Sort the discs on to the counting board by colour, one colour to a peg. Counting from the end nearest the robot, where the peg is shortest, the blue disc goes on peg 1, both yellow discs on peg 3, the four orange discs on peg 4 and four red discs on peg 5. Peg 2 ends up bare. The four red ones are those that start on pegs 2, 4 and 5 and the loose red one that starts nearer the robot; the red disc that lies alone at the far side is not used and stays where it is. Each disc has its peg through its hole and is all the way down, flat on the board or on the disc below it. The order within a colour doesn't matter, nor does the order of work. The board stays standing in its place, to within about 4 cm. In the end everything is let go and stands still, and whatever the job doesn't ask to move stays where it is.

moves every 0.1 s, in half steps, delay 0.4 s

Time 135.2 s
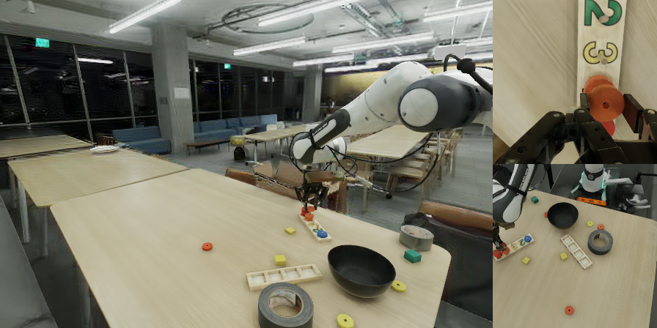C515 R565613476500600500401500486036e602501371

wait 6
R502500499
R502502499
R504502499
hold
R504506499
R504510499
R502514499
R503518501
R503520501
R503524501
R501524504503500501490
R500522506
R499520511
R498520513507500502490
R497522516507500502490
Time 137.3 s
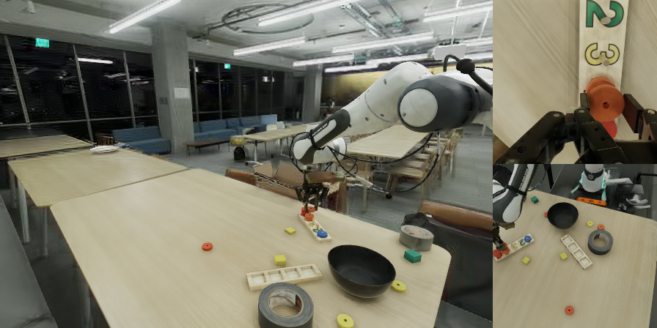C515 R565614476500600499401500487036e602502371

R497522518509498501490
R495522518509498501490
R496524520509500501490
R496524520509500501490
R496526520509500501490
R498528513506498500490
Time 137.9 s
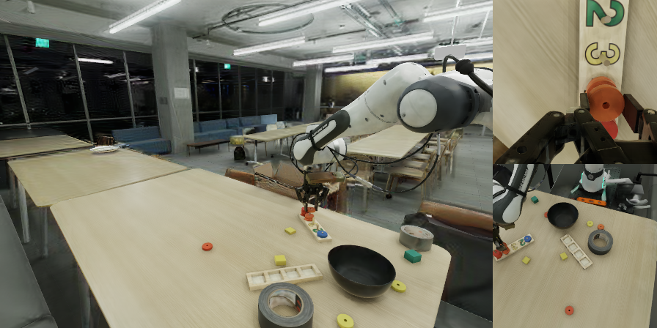C515 R565614476500600500401500487036e602502371

R497532505
R498536501502498499490
R498538494499498498490
R499534496
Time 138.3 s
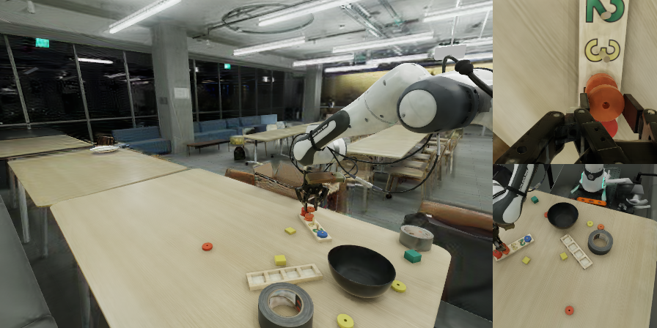C515 R565614477499600501401499487036e602502371

R497526499
R496518501
R497514503
R497514503
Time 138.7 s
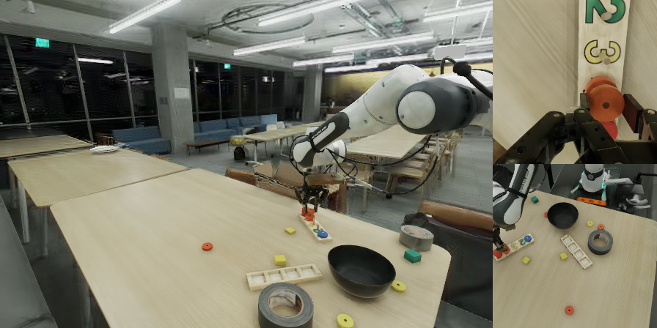C515 R565616477500600500401500487036e601503372

R497514503
R497512505
R497508505
R499502504
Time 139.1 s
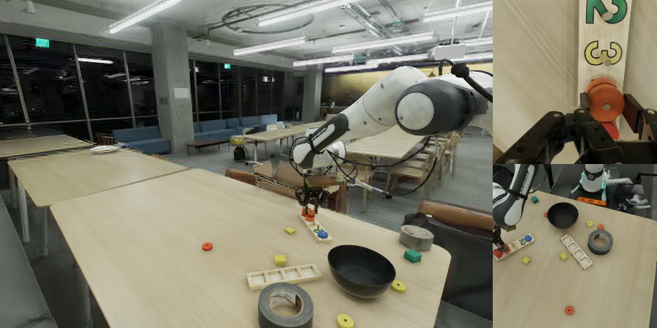C515 R565617476500600499401500487036e601503372

hold
hold
hold
hold
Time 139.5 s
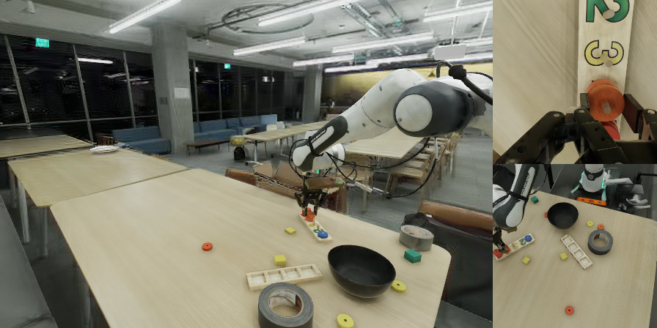C515 R565619476500600500401500486036e601504372

hold
R499498498500500500520
R499498498500500500520
R499482498500500500520
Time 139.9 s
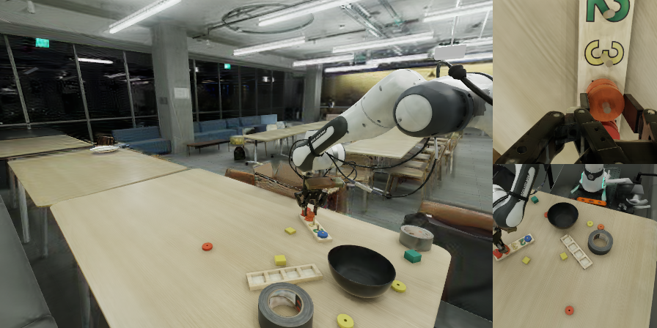C515 R565619477500600501401500486036e601504372

R501468497500502500512
R504442494500504500500
R507418489498508501500
R529416455494520500500
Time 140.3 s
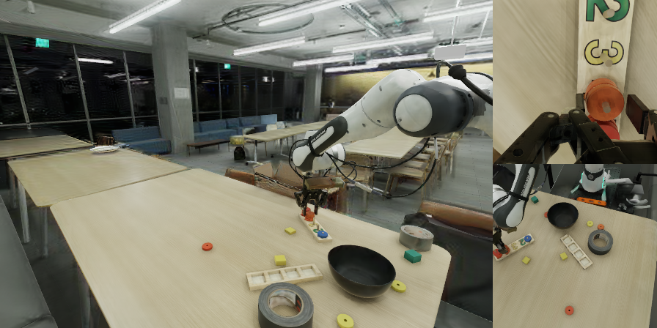C515 R565619477500600501401500486048e601504372

R551422416489530499500
R576446372485544501500
R593464338484552501500
R602478316482556502500
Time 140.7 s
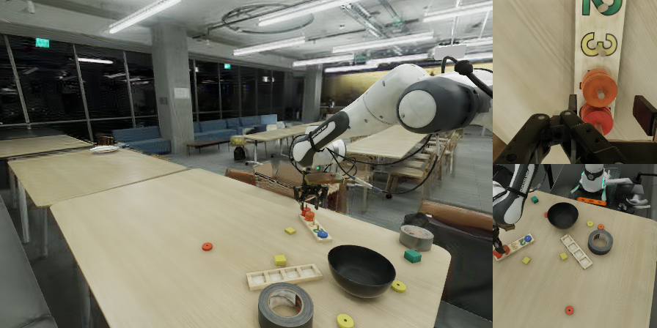C515 R564613478498600503401499487056e602501370

R602484309485558505500
R600486310487560506500
R598486310489560506500
R595492312489560506500
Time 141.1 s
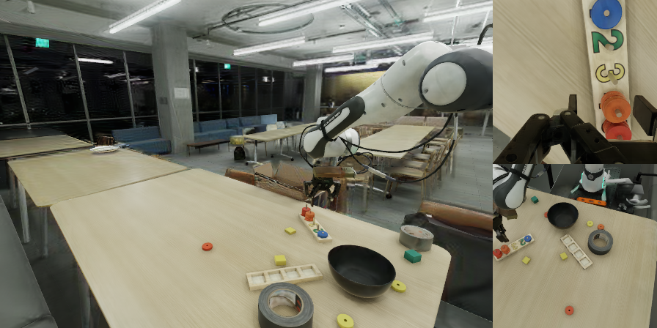C515 R574606465499600498400499505056e607491362

R591496315489560506500
R575516335490554503500
R558534355492548502500
R535546394496540501500
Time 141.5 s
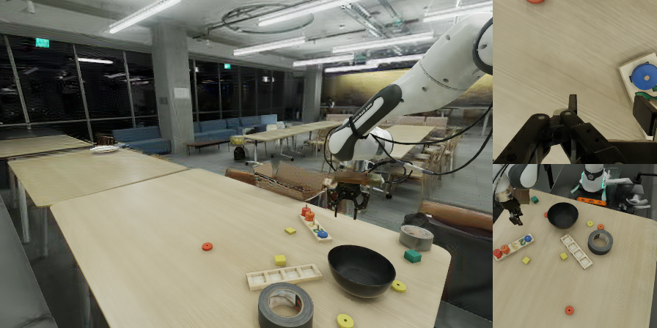C515 R589606441496600491405499532056e618479347

R518552427497534499500
R505546458497528499500
R497540478496524501500
R491530492498518501500
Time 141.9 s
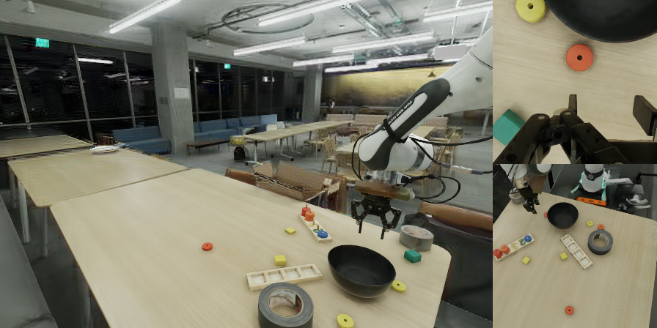C515 R599610418490599487416499555056e628473335

R490528501498514501500
R489520504499510498500
R491512505499508498500
R492506507499506498500
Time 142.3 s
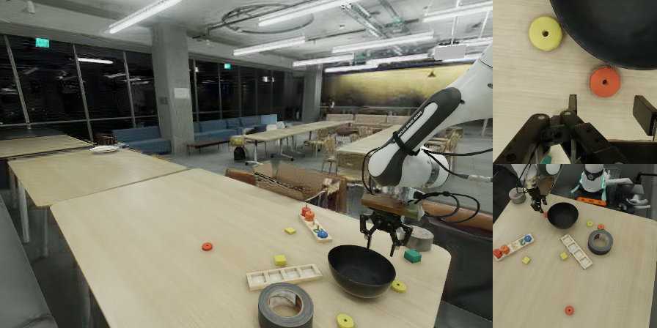C515 R602617409489599487423499563056e629472333

R494502506498506501500
R494502506498508501500
R494502506498506501500
R494502508
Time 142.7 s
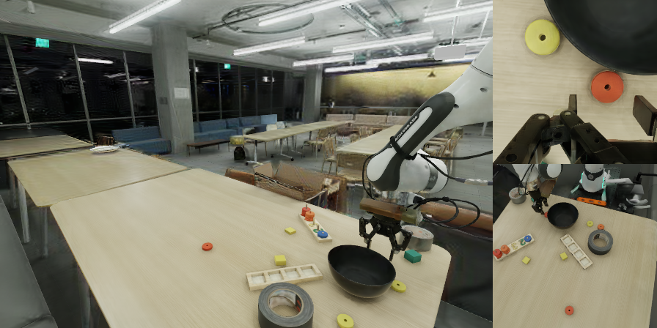C515 R601620409488599487424499565056e628473335

R496500508
R496500508
R498500507
R499500504
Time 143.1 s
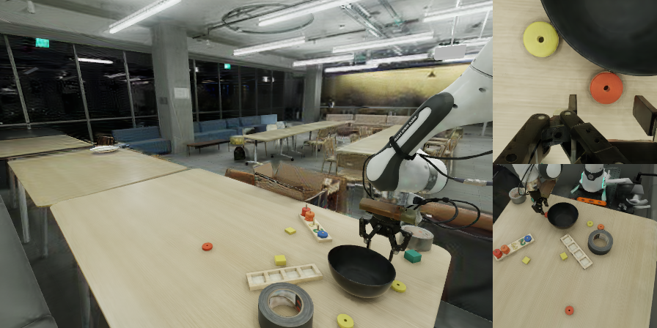C515 R601620409488598487425499566056e628473335

hold
hold
hold
R499498496
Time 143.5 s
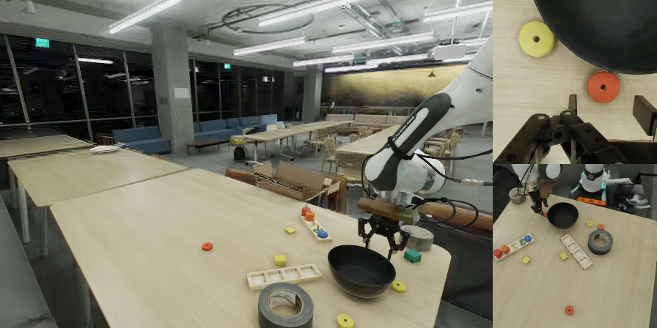C515 R600620410488598487426499567056e627473335

R499498496
R499498496
R499498496
R501498496
R501498496
R501498496
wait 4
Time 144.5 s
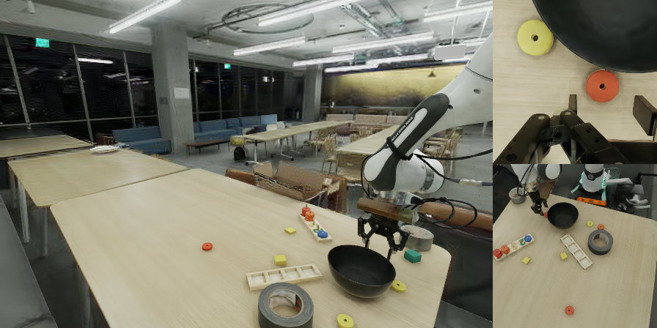C515 R600620410488598487426500567056e627473336

R497508497
R492518494
R489528491
R488538489
R493540490
R496540495
R503530501506496498500
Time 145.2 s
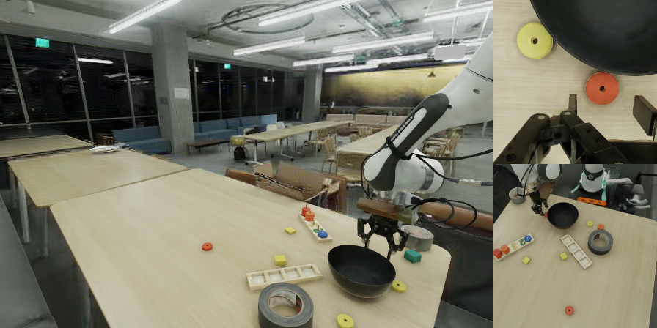C515 R599621409487598486426500568056e626473336

R506524504508496498500
R506516506508496498500
R506514506508496498500
R506512504506496498500
